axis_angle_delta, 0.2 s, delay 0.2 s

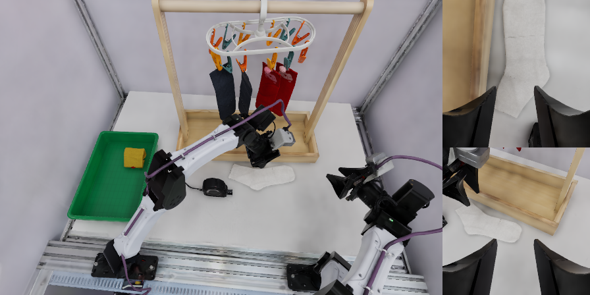R 260 -331 230, 85 51 -14, 51 -86 -1, 43. L 363 -125 121, 12 -54 -83, -98 -20 -2, 44. Camera -107 -13 889, 56 4 -83, 6 -100 -1

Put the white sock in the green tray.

right position: 0.0 0.0 0.0; gripper: 4.4
left position: -0.6 -1.4 -5.8; rotation: 0.75 0.45 -0.48 4.2; gripper: 4.4
